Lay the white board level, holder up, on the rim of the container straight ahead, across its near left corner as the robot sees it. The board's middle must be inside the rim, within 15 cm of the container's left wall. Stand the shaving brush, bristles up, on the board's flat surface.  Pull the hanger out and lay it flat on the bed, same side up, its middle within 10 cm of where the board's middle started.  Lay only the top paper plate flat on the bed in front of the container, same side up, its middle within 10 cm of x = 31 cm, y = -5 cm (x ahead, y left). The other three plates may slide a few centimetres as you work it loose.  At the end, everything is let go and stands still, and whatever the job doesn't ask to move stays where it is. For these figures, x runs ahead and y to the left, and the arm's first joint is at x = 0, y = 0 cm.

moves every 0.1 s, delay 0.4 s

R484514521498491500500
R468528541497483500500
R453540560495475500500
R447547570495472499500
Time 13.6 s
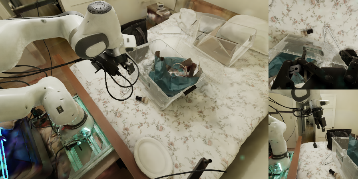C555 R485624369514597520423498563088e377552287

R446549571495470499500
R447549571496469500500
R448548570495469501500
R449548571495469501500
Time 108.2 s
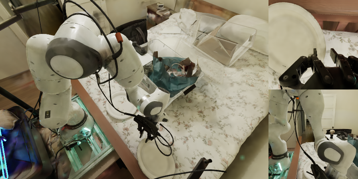C555 R512700296474583451426515565040e458550326

R498491502
R496500501
R496502501
R497502501
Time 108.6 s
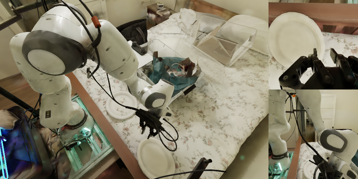C555 R515687298474583451426516565040e450545325

R499501501
hold
hold
hold
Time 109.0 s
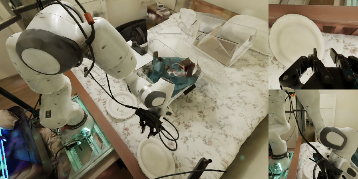C555 R514686298474583451426515565040e448544325

hold
hold
hold
hold
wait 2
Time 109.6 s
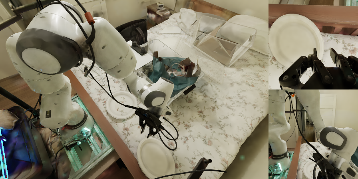C555 R514686298474583451425515565040e448544325

hold
hold
hold
hold
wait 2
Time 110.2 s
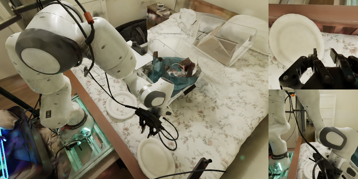C555 R514686298475583451426516565040e448544325

done
